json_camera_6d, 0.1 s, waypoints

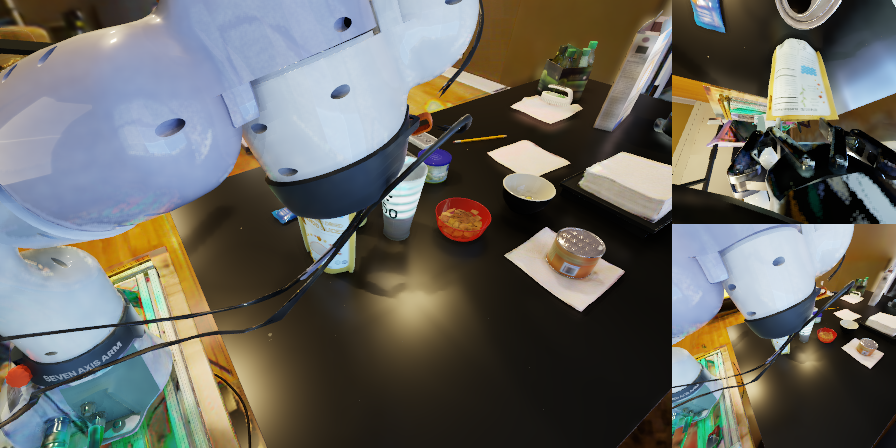R -24 -75 640, -36 93 0, 85 33 -42, 70. Camera 559, -2 -76 -65
{"arm": {"position": [-0.024, -0.075, 0.640], "rotation": [0.392, 0.153, 0.907, 0.845, 0.329, -0.420], "gripper": 0.070}}

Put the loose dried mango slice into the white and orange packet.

{"arm": {"position": [-0.029, -0.121, 0.592], "rotation": [0.394, 0.151, 0.907, 0.844, 0.331, -0.422], "gripper": 0.082}}
